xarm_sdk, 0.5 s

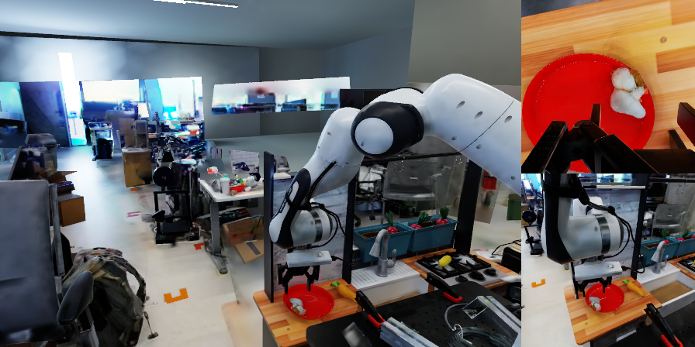R 556 228 64, -1 0 -100, 15 99 0, 74. Camera -240 619 691, 92 -30 -24, -31 -95 0
arm.set_servo_cartesian([556.3, 227.9, 64.0, -179.9, -0.6, 171.4])
arm.set_gripper_position(719)

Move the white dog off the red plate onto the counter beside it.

arm.set_servo_cartesian([558.3, 225.3, 10.4, -179.9, -0.3, 171.5])
arm.set_gripper_position(721)
